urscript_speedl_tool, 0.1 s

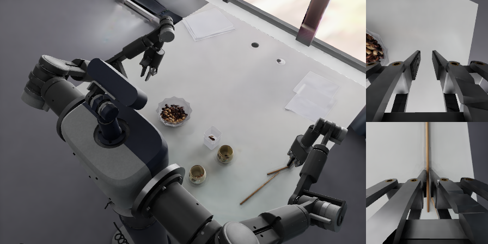R 497 1223 604, 0 100 1, 35 1 -94, 5. L -189 1077 1020, -36 93 -2, -73 -26 63, 25. Camera 1240, 0 82 57, 100 0 0

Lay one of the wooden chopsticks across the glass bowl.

speedl(in_tool([0.003, 0.000, -0.064, 0.00, 0.00, 0.00]), a=5) # right
rq_move(250) # right
speedl(in_tool([0.000, 0.000, 0.000, 0.00, 0.00, 0.00]), a=5) # left
rq_move(172) # left
